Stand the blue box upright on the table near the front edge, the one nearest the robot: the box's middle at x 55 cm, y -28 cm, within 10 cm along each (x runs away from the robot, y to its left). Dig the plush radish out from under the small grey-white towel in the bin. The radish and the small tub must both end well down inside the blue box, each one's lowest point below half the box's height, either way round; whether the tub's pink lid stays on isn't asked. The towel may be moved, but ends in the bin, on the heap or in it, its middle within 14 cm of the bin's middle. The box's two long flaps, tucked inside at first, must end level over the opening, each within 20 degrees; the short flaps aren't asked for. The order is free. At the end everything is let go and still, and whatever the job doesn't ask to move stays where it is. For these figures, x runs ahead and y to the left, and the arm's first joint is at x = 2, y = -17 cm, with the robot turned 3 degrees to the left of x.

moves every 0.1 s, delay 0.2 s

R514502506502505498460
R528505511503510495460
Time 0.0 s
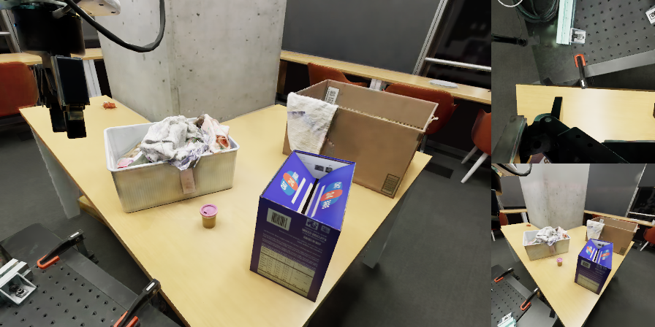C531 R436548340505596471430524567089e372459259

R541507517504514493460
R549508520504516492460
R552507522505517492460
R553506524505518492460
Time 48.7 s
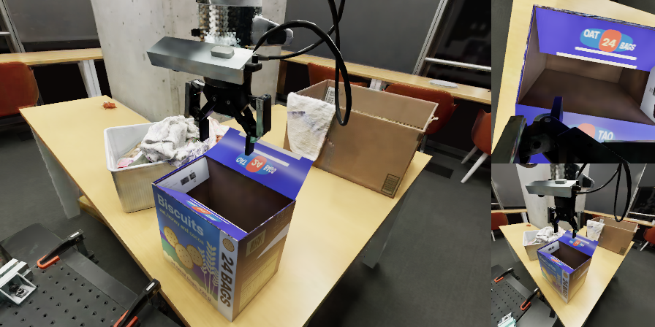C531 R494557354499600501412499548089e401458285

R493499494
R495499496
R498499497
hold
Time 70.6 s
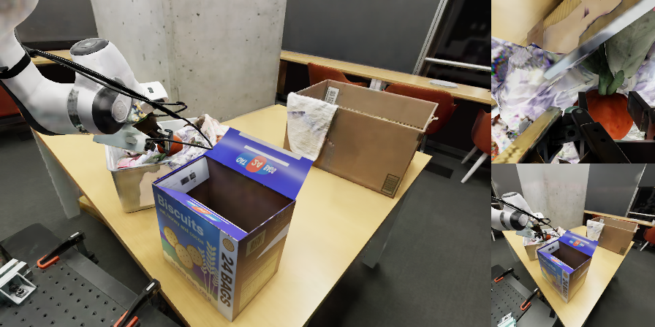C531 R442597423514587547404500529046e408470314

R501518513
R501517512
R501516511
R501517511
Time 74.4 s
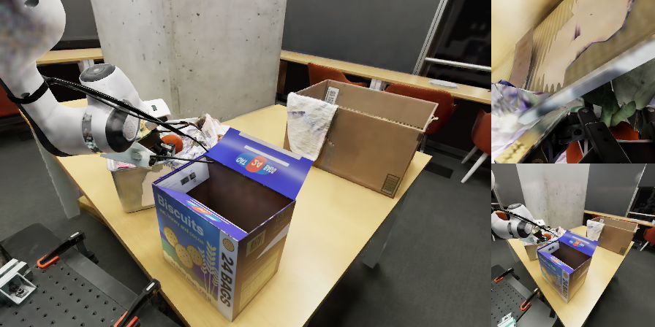C531 R443607427515586548405500530036e409477324

R497500499499500501475
R497501500499500501480
R496501500499500501482
R496501500499499501482
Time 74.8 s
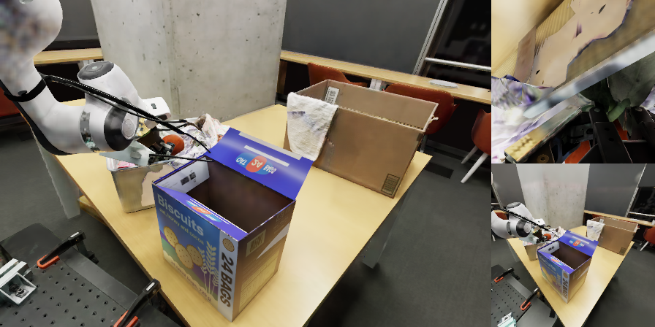C531 R443606426515586548405500530019e409476323

R497501500499500500482
hold
hold
hold
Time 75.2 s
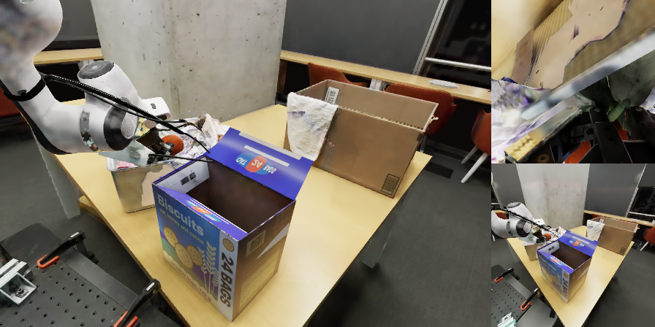C531 R442606426515587548405500530019e409476322

hold
R502486505
R506471508
R508453509500502501490
R510440509500504502490
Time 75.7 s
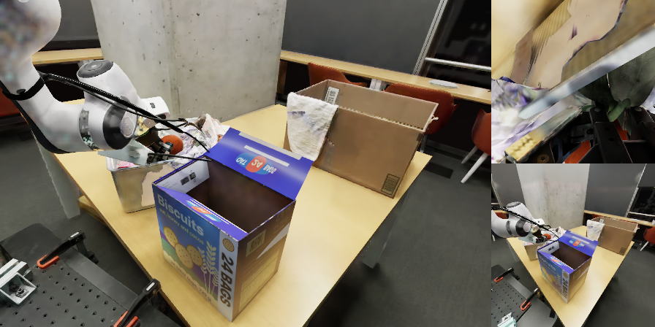C531 R442605426515587547405500530018e408475321

R510428503500509504490
R509421498499512505490
R506424495498514506490
R504429493498515507490
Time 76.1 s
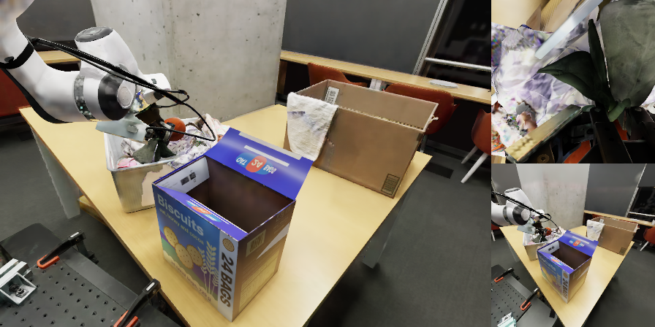C531 R444589428516588545407498536018e407468312

R506441489498517508490
R509451487498519509490
R514462482497521510490
R518468479497523511490
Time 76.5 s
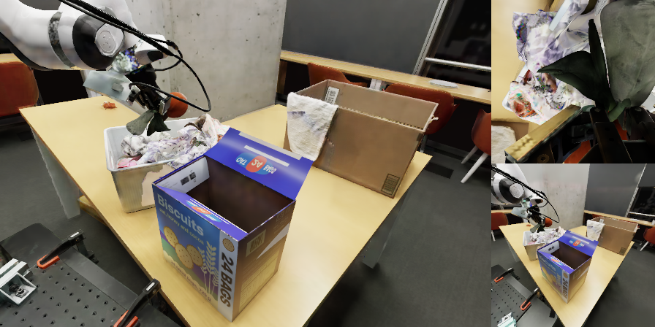C531 R446569424517590539414494551018e400461300

R522476475497525512490
R525481471498526512490
R520488481499518509490
R520492480499518509490
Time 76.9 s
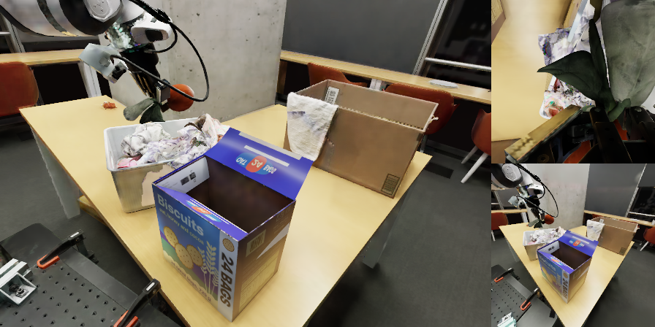C531 R450560415516594530429490570018e396459294

R520496478499520510490
R523497474498524511490
R526496471498525512490
R527495471498526512490
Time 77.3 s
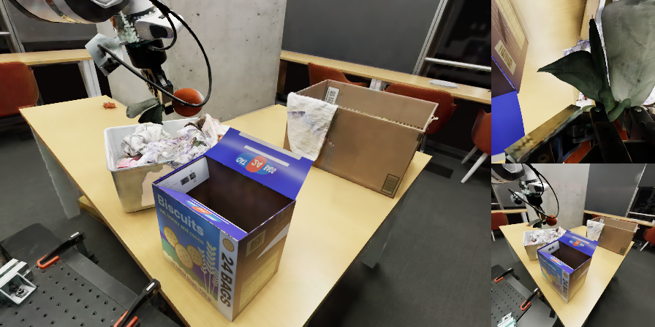C531 R456558405514596524446487583018e394458290

R526494471498526512490
R526495472498526512490
R525495473498526512490
R526495473498526512490
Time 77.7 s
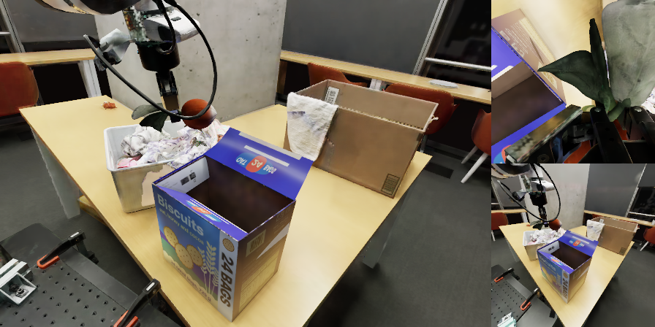C531 R463558393508598516471487595018e395458288

R526495474497526512490
R527496474497527512490
R527496475498527512490
R528497476498527512490
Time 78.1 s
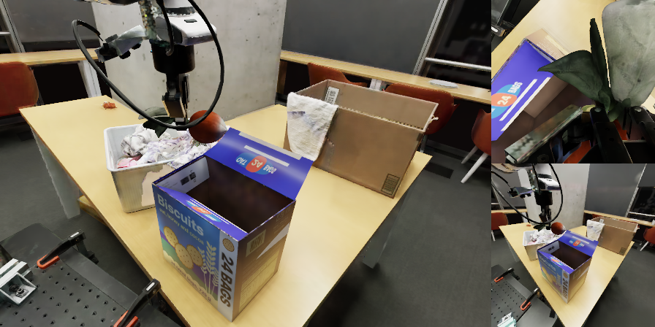C531 R470558381501600509498491600018e396457286

R529498476498526512490
R528499479498525511490
R527500484499522510490
R524501490499519509490
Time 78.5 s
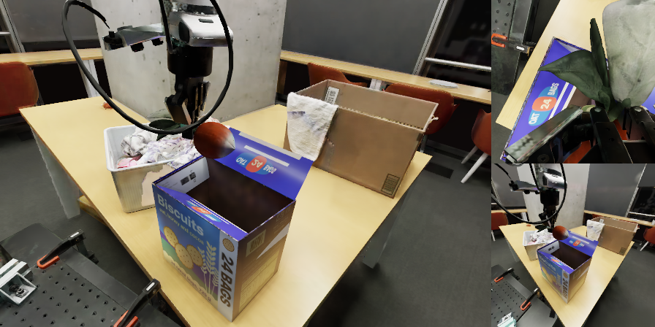C531 R476556369492600505526497597018e398457285

R518502499500513507490
R516502502501511506490
R515501503501510505490
R516501503501509505490
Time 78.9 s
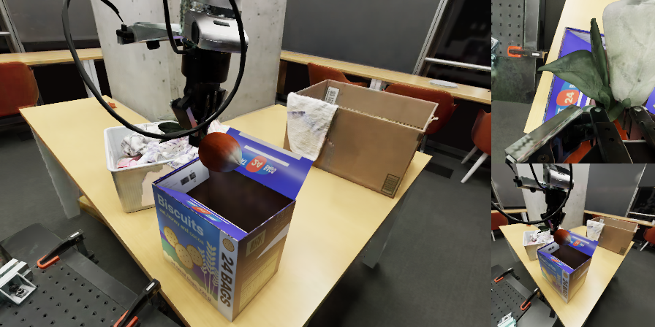C531 R481556361486599504542502591018e400458285

R516500502501508505490
R516501503501508504490
R515501504501507504490
R515502504502507504490
